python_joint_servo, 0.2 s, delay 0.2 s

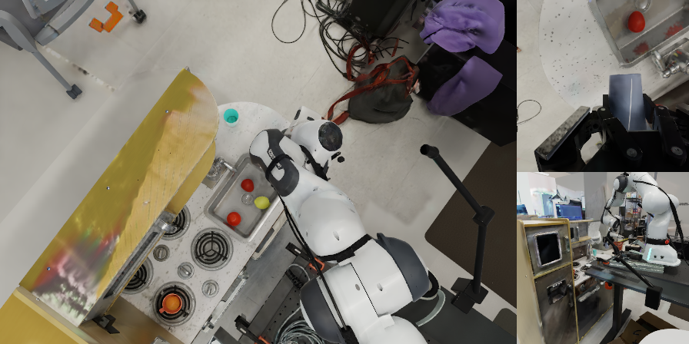R joints -20 48 -10 -102 62 156 -54, 602 -318 216, 36 12 -92, 40 87 27, 45. Camera 454 -63 1562, 10 -12 -99, -79 -62 0
arm.servo_j([-0.346, 0.837, -0.166, -1.780, 1.085, 2.715, -0.944])
arm.gripper.move(0.045)

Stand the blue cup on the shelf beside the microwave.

arm.servo_j([-0.638, 0.618, 0.128, -1.991, 1.446, 2.758, -1.718])
arm.gripper.move(0.004)
